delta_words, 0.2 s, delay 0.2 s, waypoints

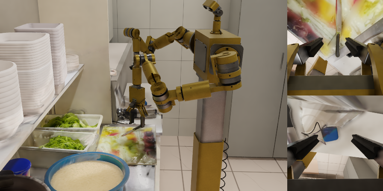R -48 753 2306, 1 100 -1, -10 1 100, 91. L -36 797 1703, 0 100 0, -75 0 66, 67. Camera 842, 0 34 94, 100 0 0

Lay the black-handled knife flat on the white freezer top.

R near 1 tipaway 0 L left 1 down 1 away 3 tipaway 0 close 1
